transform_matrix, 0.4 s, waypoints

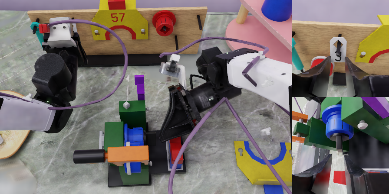R 262 -44 110, -35 90 -26, 67 5 -74, 23. L 515 194 155, 100 7 7, 7 -100 2, 27. Camera 5 -10 706, 51 1 -86, 1 -100 -1
right matrix: 0.654 0.672 -0.348 0.262 0.429 0.049 0.902 -0.044 0.623 -0.739 -0.256 0.110; gripper: 0.023
left matrix: -0.074 0.066 0.995 0.515 0.011 -0.998 0.067 0.194 0.997 0.016 0.073 0.155; gripper: 0.027

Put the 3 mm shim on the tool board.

right matrix: 0.653 0.673 -0.347 0.262 0.429 0.048 0.902 -0.044 0.624 -0.738 -0.258 0.110; gripper: 0.024
left matrix: -0.089 0.048 0.995 0.524 0.019 -0.999 0.050 0.193 0.996 0.023 0.088 0.158; gripper: 0.016
